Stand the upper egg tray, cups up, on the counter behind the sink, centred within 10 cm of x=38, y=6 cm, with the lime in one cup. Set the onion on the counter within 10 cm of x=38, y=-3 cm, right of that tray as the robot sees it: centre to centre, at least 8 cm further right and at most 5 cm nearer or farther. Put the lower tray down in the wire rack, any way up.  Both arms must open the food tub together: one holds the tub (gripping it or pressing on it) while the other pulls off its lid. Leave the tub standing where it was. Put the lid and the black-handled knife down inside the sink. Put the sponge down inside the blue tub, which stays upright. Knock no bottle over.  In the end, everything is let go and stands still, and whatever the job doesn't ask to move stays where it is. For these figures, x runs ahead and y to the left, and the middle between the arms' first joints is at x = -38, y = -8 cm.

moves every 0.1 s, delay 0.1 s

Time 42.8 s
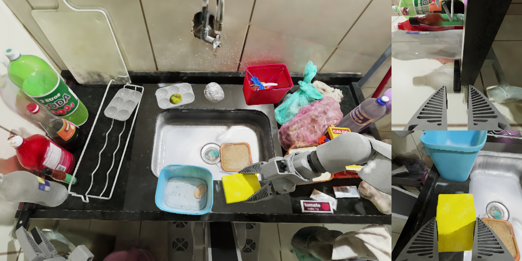C563 R539674288445583492485500599085e639600230 L367675256426500567501600501048e454621136

R501469502 L488499513
R501475502 L493499507
R501481502 L498500503
R501490501 L499500500
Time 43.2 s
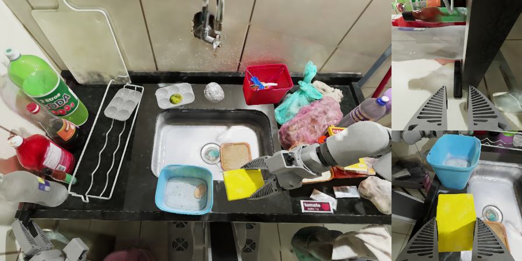C563 R539666289445583492485500599085e640598232 L365674259426500567500600501048e451622138

R501496500
hold
hold
hold
R501487500498506501500 L500500500500500500460
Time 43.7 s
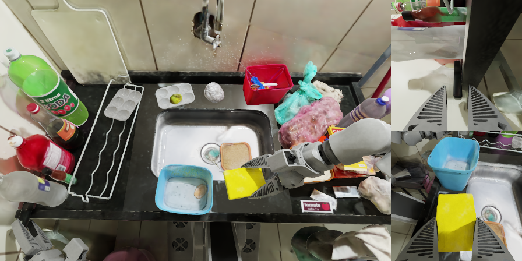C563 R539664289444583492487500599085e641596231 L365675259426500567501600501039e451622138

R501475500496511503500 L500500500500500500460
R502461502494518504500 L500500500500500500478
R501451502493523505500 L500500500500500500490
R486460499496518501500 L500495490500500500490
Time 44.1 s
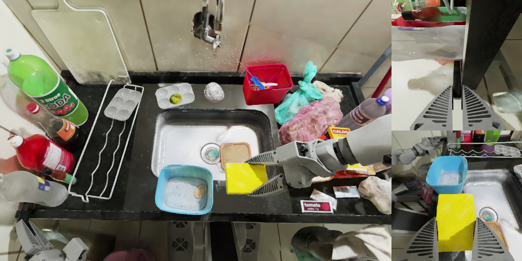C563 R537648289437578499509508599085e641593233 L365675259426500567501600501019e451621137

R471473495498512496500 L500490480500500500490
R450486490501502493500e452519560 L500489463
R439499489504495490500e442502569 L500491451500501499490
R430501485504492491500 L500494440499501498490
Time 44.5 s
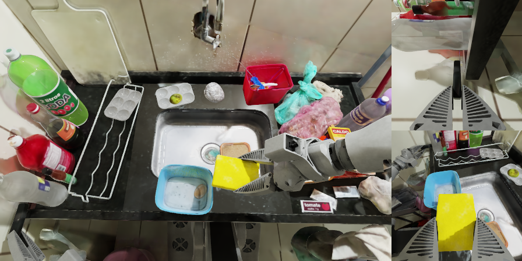C563 R518644284446584502517508598085e627590250 L364670243426500567502600501019e452611129

R433495496507493490500e437459562 L501494436499501498490
R439497500508494490500e436463550 L501494438499501498490e501456474
R444498502508494492500 L501495441499501498490e501460479
R462513500505496497500 L501497451
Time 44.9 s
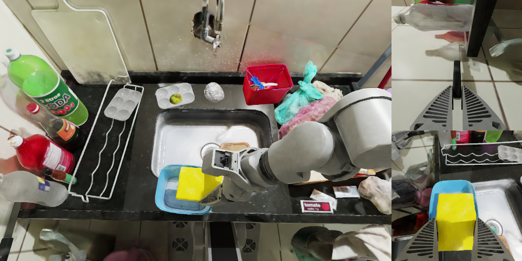C563 R498646283457590505511500599085e610584266 L363668222427502568504600501019e454599120

R479527498 L501498459499501498490
R492531499e503505498 L501499471
R495527496e506497499 L500499480e512494496
R496517504 L500499490e514502498
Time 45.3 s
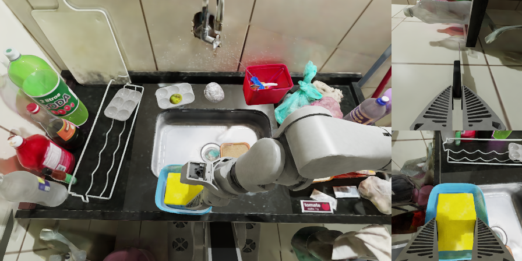C563 R494657281457590505509499600085e603585268 L363666210427504569505600500019e455591117

R498518503 L502502496
R499519500e504498499 L502501500
R499518498e504493500 L502500501
R497504505 L502500501
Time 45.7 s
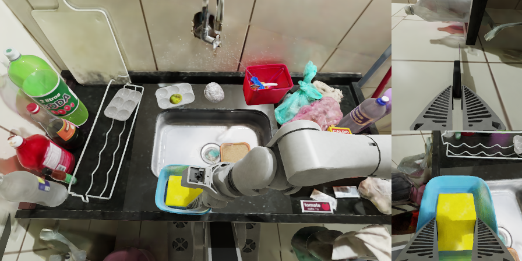C563 R494665281457590505509499600085e605585267 L363667209427504568506600500019e458591116

R498499504 L502500501e505503501
R499500502 Le505503501
R499500502
R498500502
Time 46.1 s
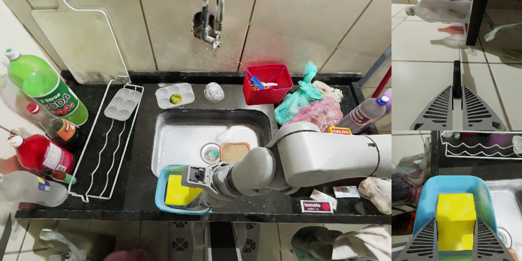C563 R493665282457590505509498600085e606584267 L364667209427504568506600501019e459591116

R499500502
hold
hold
hold
